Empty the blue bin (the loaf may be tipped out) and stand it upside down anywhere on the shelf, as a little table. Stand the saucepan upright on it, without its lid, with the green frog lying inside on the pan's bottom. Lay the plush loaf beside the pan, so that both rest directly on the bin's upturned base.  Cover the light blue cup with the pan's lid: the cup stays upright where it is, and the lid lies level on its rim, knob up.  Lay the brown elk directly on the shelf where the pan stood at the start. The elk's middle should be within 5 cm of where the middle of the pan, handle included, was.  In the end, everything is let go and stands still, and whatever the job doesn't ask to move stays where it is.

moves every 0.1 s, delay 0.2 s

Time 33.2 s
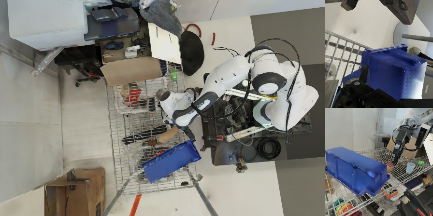C584 R541845238543568440540426445088e601726309

R452503504526504517500
R451503504525505517500
R450504503525505517500
R453509503523505517500
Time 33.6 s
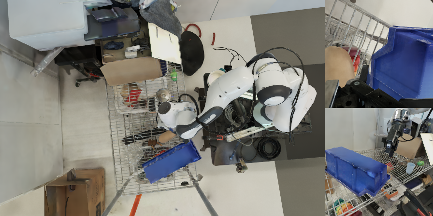C584 R529846238530587460550450429088e601720298

R458512502521505516500
R467514501516505513500
R475516501512504510500
R480517501509504508500
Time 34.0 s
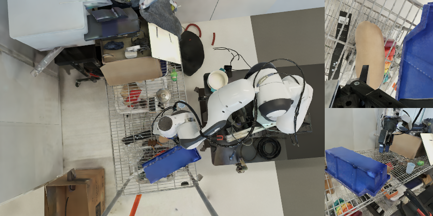C584 R516848239515597483555477420088e600718288

R483517501507504507500
R485517499505504506500
R487517497504504506500
R487518496504504505500
